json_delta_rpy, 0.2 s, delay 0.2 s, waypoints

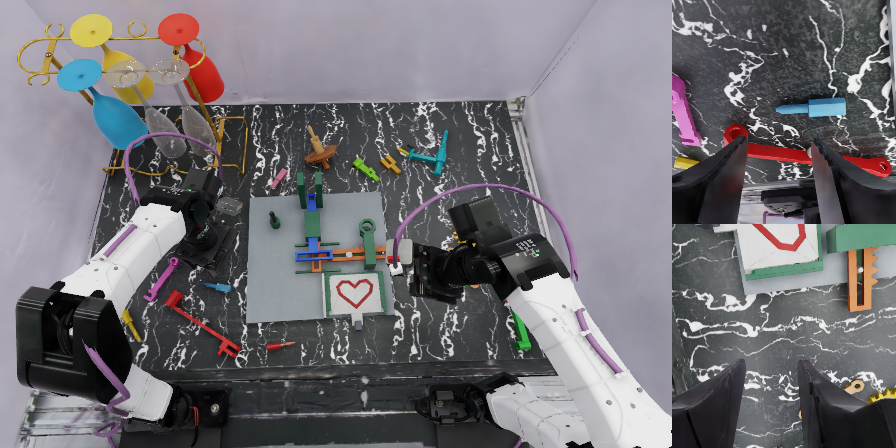R 217 -179 164, 5 52 -85, 99 -10 0, 38. L 284 265 66, 0 7 -100, -36 -93 -7, 47. Camera 73 -3 839, 37 -2 -93, -2 -100 1

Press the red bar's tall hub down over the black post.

{"right": {"position": {"x": -0.8, "y": -0.1, "z": -0.1}, "rotation": {"roll": 0.0, "pitch": -0.2, "yaw": 0.2}, "grip": 0.43}, "left": {"position": {"x": -33.0, "y": 44.8, "z": -12.0}, "rotation": {"roll": 1.5, "pitch": 10.2, "yaw": -6.9}, "grip": 0.50}}
